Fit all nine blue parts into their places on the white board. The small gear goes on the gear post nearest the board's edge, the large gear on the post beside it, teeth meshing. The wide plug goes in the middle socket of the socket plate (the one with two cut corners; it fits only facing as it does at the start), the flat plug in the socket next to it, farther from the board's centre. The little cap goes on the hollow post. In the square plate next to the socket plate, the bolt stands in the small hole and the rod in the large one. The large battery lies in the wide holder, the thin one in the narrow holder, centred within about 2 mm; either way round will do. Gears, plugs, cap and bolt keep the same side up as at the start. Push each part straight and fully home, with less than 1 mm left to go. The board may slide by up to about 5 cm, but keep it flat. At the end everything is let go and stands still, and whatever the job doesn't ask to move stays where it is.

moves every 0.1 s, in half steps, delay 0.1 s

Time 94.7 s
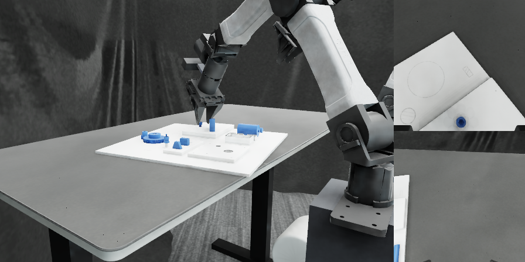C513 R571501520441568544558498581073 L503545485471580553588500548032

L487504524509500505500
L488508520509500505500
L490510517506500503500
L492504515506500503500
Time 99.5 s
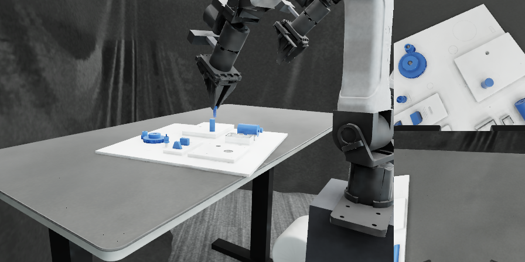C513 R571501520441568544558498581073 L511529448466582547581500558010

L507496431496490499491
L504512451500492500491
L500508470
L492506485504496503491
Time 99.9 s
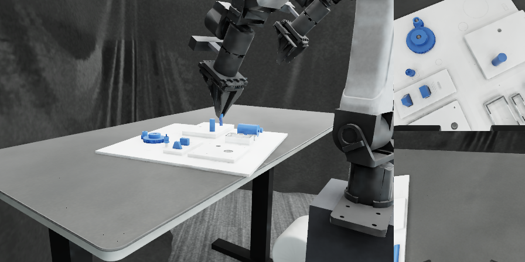C513 R571501520441568544558498581073 L514534438469586541579500561010

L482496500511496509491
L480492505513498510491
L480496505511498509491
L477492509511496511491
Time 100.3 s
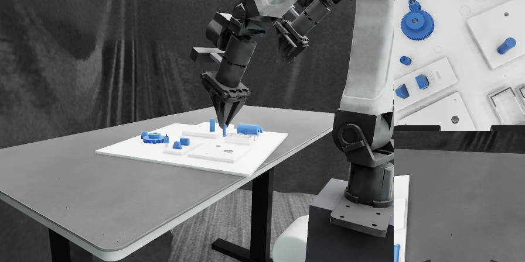C513 R571501520441568544558498581073 L515539436470587539579500562010

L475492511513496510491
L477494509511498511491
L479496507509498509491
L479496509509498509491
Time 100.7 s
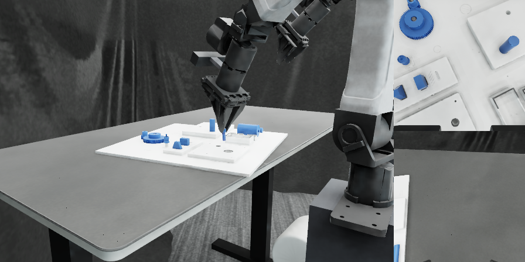C513 R571501520441568544558498581073 L515541436469586540579500562010

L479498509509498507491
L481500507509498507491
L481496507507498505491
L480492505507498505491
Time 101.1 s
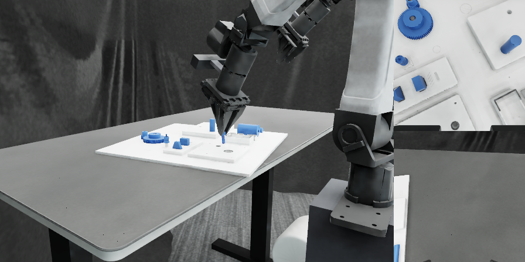C513 R571501520441568544558498581073 L515543436468586541579500562010

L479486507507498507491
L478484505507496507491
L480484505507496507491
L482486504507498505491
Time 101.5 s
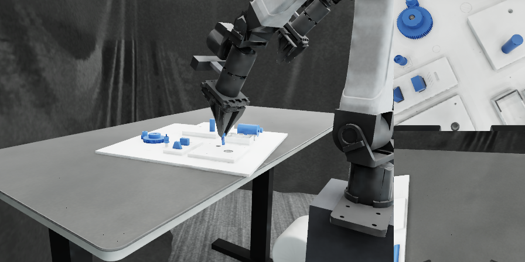C513 R571501520441568544558498581073 L514543436468585541579500562010

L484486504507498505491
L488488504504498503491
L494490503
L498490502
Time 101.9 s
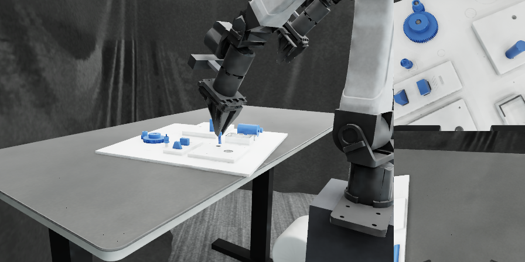C513 R571501520441568544558498581073 L512543436466584542578500563010

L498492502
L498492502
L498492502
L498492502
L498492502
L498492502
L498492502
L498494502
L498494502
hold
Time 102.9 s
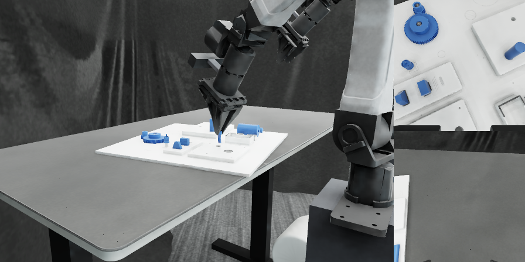C513 R571501520441568544558498581073 L512542437466584542578500563010

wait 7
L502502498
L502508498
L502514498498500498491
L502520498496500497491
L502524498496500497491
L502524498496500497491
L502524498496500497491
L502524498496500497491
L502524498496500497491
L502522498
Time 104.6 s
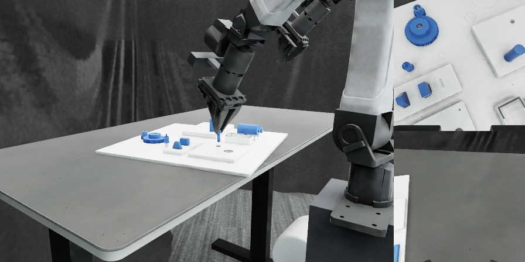C513 R571501520441568544558498581073 L512542437465584543578500563010

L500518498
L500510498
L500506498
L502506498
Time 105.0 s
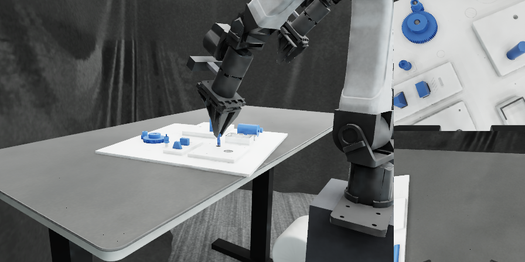C513 R571501520441568544558498581073 L512544437466584542578500563010

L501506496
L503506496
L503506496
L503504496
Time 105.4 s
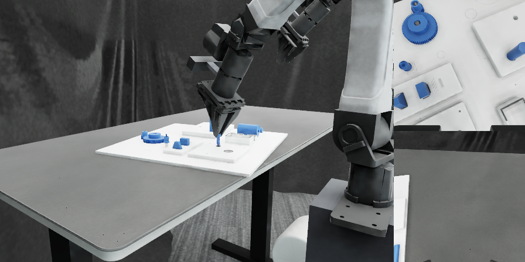C513 R571501520441568544558498581073 L512544437466584542578500563010

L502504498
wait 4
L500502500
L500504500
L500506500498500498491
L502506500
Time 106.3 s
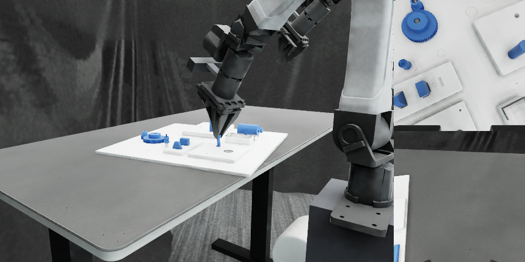C513 R571501520441568544558498581073 L512544437466585541578500563010

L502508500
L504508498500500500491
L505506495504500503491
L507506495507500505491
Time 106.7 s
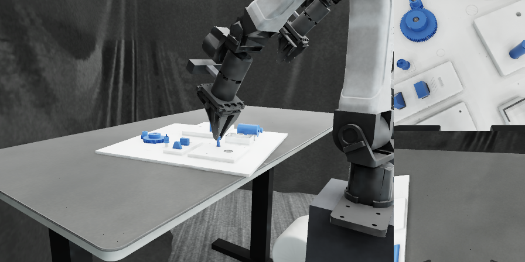C513 R571501520441568544558498581073 L512546437466585541578500563010

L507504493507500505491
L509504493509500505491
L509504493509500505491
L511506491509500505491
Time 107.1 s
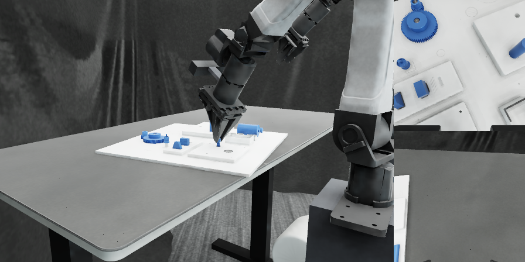C513 R571501520441568544558498581073 L512547437463581545578500563010

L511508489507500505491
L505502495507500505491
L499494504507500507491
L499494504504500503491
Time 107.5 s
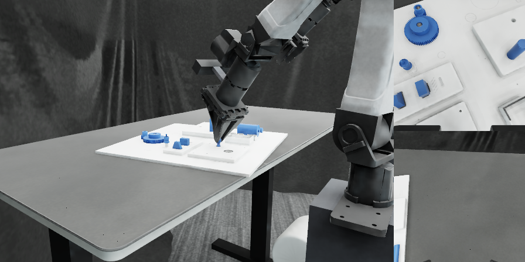C513 R571501520441568544558498581073 L512547437460577549578500563010

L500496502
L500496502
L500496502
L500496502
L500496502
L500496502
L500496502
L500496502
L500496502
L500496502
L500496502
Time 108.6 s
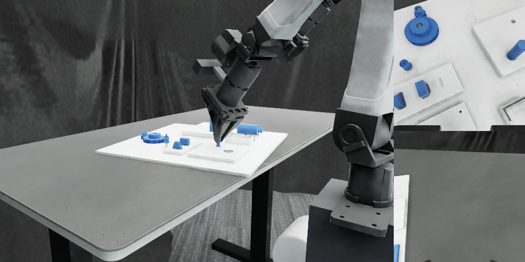C513 R571501520441568544558498581073 L512547437460577549578500563010

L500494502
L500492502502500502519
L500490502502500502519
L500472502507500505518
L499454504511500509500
